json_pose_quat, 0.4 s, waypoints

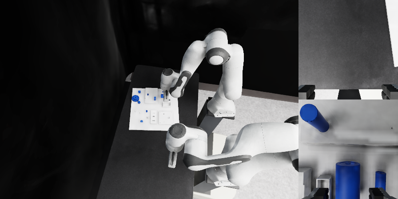R 422 -272 46, -1 -1 -100, 19 -98 1, 47. L 324 256 301, -4 0 -100, 0 -100 0, 78. Camera 400 562 1298, 10 -52 -85, -98 -18 0
{"right": {"position": [0.422, -0.272, 0.046], "rotation": [0.004, 0.996, 0.094, -0.004], "gripper": 0.047}, "left": {"position": [0.324, 0.256, 0.301], "rotation": [0.000, -1.000, -0.001, 0.020], "gripper": 0.078}}

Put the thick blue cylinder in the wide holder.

{"right": {"position": [0.425, -0.270, 0.034], "rotation": [0.002, 0.996, 0.092, 0.003]}}
